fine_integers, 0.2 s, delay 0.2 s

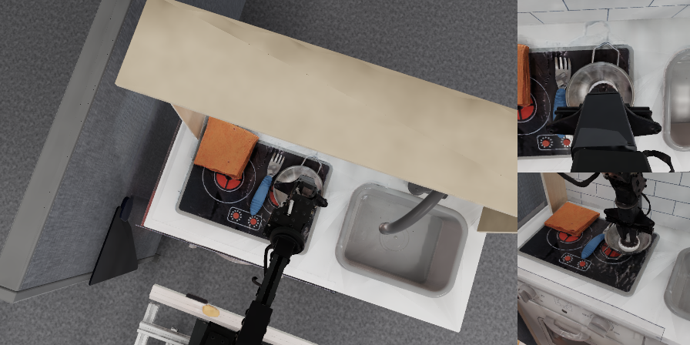R 347 -20 47, 27 -1 -96, -1 -100 1, 14. Camera 250 34 918, 12 4 -99, 35 -94 0
34737,-2009,4690,30994,-197,4305,1431

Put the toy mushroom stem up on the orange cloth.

34204,-2020,8316,31010,-193,4234,0
